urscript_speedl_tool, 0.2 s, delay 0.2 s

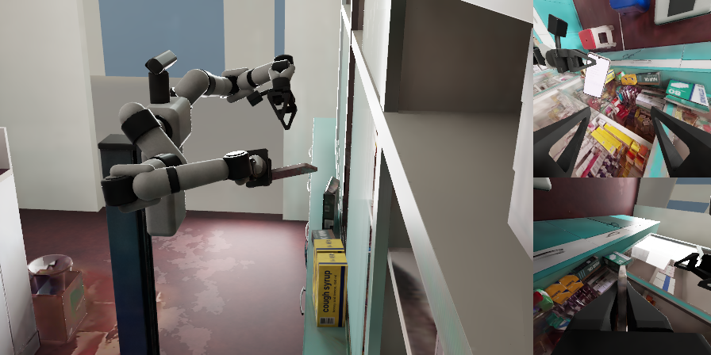R -2 586 1626, 29 52 81, -5 -83 55, 11. L 53 476 1807, 6 80 -60, 24 57 79, 88. Camera 1758, 0 34 94, 100 0 0

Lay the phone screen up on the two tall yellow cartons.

speedl(in_tool([-0.041, -0.061, -0.038, -0.11, -0.34, 0.15]), a=5) # right
rq_move(255) # right
speedl(in_tool([0.000, 0.000, 0.000, 0.00, 0.00, 0.00]), a=5) # left
rq_move(0) # left
